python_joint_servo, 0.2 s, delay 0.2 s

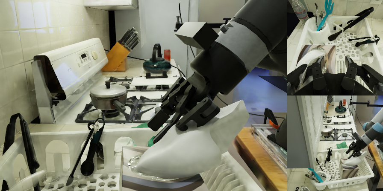R joints -173 -87 133 -177 -100 11, 517 154 196, 66 -9 -74, -14 -99 0, 52. Camera 631 474 365, -25 -92 -31, -97 26 0
arm.servo_j([-3.025, -1.521, 2.316, -3.083, -1.739, 0.196])
arm.gripper.move(0.052)

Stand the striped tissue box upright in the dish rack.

arm.servo_j([-3.047, -1.603, 2.333, -3.021, -1.724, 0.179])
